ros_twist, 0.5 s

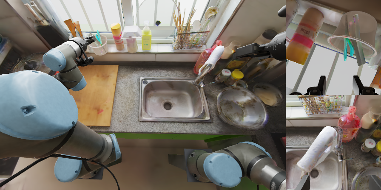R 376 -369 609, 52 1 -85, 0 -100 -1, 88. L 643 325 474, 91 -9 -41, -6 94 -34, 45. Camera 51 -1 941, 44 2 -90, 2 -100 -2

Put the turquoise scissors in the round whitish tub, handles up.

finished: true
